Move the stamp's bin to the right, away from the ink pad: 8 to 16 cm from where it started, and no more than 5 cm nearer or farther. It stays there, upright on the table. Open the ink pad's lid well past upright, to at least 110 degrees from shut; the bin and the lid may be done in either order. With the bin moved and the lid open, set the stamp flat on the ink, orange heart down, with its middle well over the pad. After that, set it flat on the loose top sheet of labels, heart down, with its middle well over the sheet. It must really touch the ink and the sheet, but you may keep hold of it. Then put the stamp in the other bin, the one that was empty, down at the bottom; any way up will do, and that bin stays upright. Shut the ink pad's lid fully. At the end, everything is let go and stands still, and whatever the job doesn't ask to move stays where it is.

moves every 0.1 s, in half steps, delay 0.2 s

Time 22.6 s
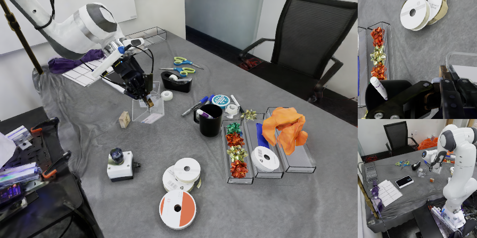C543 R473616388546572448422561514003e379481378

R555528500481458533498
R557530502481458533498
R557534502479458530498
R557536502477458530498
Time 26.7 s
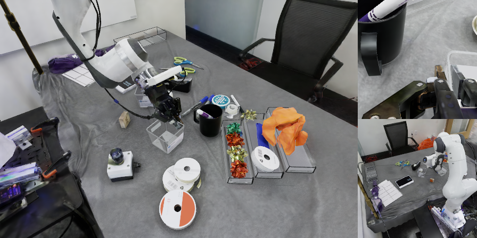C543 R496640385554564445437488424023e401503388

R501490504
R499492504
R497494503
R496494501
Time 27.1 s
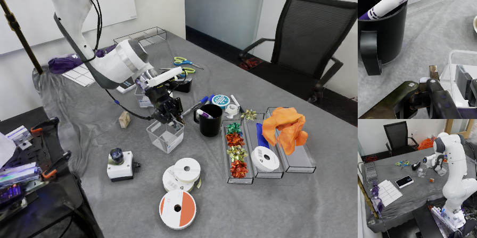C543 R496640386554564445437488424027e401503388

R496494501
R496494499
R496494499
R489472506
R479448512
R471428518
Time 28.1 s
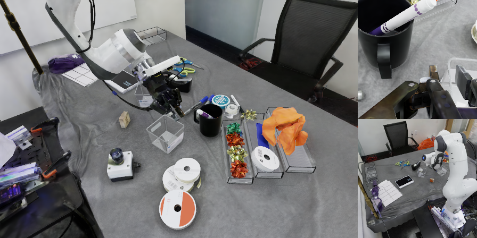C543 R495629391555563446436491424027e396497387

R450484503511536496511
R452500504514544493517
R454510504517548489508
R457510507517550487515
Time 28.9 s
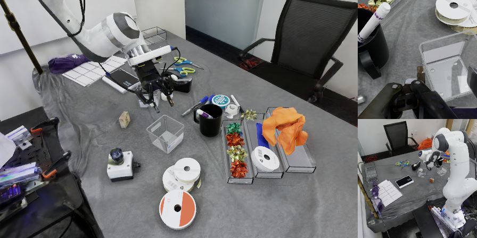C543 R482625393538569438412506453054e391492387

R468512514517552487508
R468514515517552487509
R468514515517552487500
R468516515517552487507
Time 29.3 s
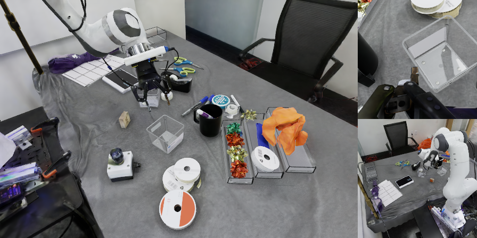C543 R477625395527573437404516477067e391492387

R468516514517552487500
R468516514517552487500
R468514514517554487500
R468512514517554487500
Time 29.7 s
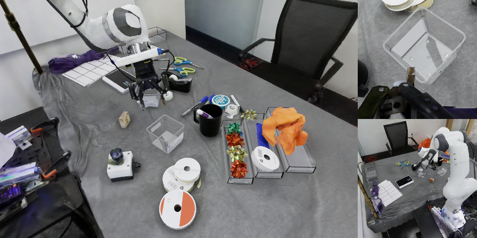C543 R472627397517577439403523502074e391492387

R468510514517554487500
R469510512519552488500
R467508511519552488500
R467508511521552488500
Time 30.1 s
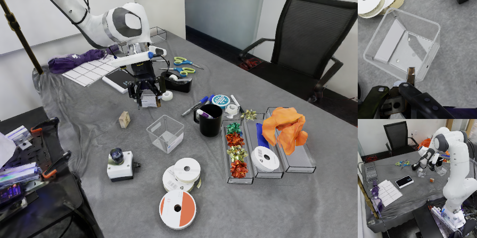C543 R467629399508582443409529528074e391492387

R464508513521552486500
R462510512523552487500
R461510512523552487500
R459510511523552487500
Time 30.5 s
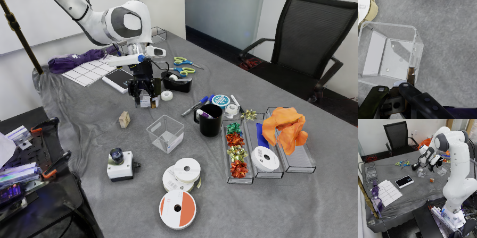C543 R464630400501586448419531550074e390491386

R461510512523552487500
R458508513523552487500
R460508514521552486500
R460508514521552486500
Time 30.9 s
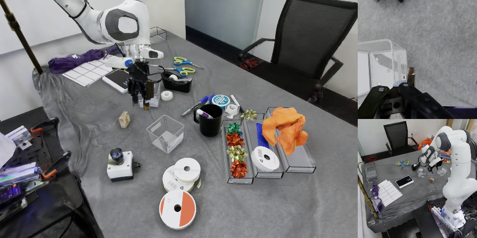C543 R458631403494591459438529573074e388489384

R461506512521552486500
R461506512523552487500
R461506510523552487500
R461504510521552486500
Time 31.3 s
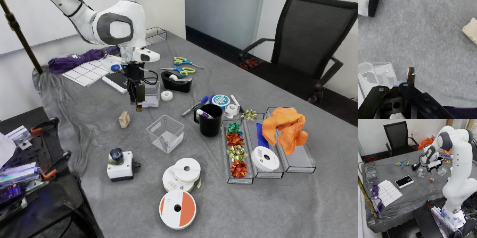C543 R454633405492595468457526587074e387487382

R459504509521552486500
R459504509521552486500
R461504510521552486500
R464502506520550486500
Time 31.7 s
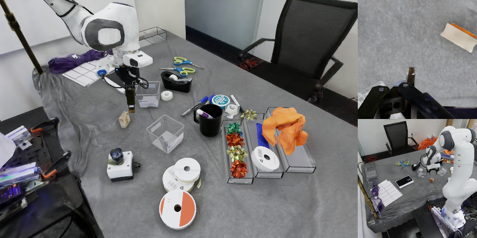C543 R449634407492598480481518597074e384484379

R468500505519544488500
R472500504516538491500
R474498505514536491500
R476498505514534493500
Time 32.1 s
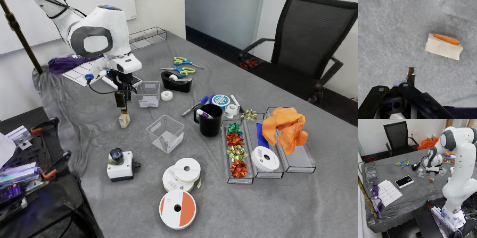C543 R444635409496600492506509599074e381482377

R478500505514532493500
R481500504512528492500
R487498501507520495500
R492496498505514497500
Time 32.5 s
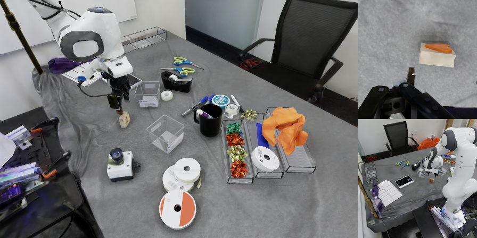C543 R441636410499600498521502598074e379480376

R496496499504510499500
R500496500504506499500
R500498500502506498500
hold
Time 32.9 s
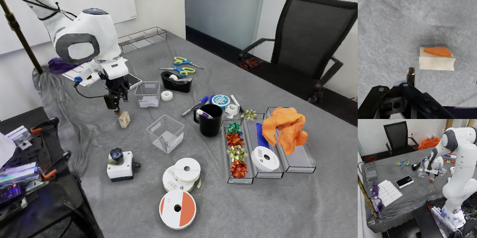C543 R440636410500600499524501597074e378480376

hold
hold
hold
hold
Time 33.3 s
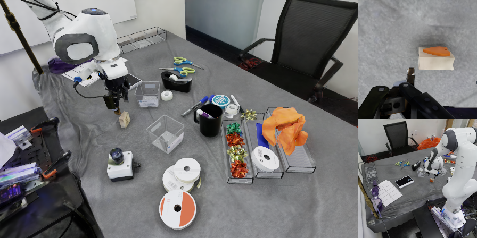C543 R440635410500600500526500596074e378480376

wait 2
R498516498
R497532495500498500500
R495546493
R497554493
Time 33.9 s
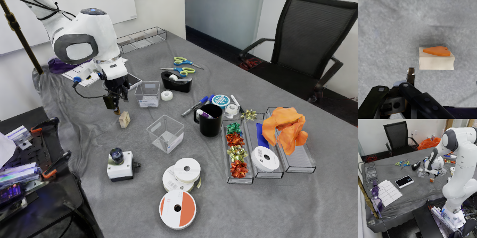C543 R440635409500600500527500596074e378480376

R501548494
R503544497
R506538499
R508534502
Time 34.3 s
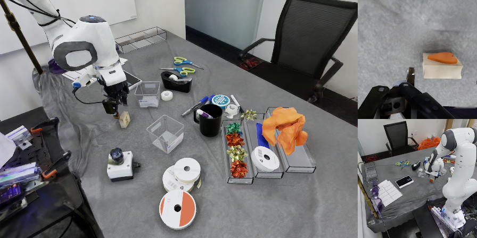C543 R438640408501600500527500596074e381482377

R510534502
R509534504
R511536505
R511532505
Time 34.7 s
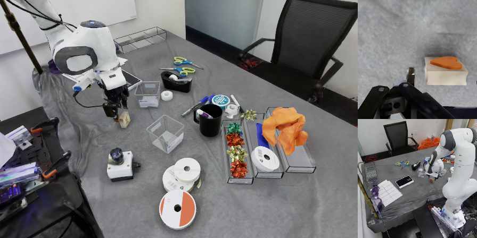C543 R438643408501600500527500596074e383483378

R513528505
R513522505
R513518505
R513516505
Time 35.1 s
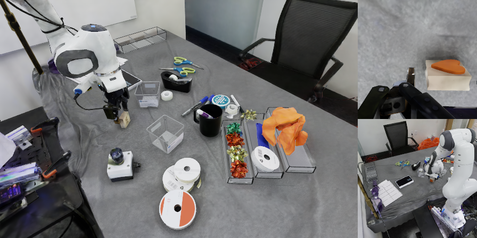C543 R438646408501600500527500596074e385485379

R511516505
R510514502
R508512502
R504506501
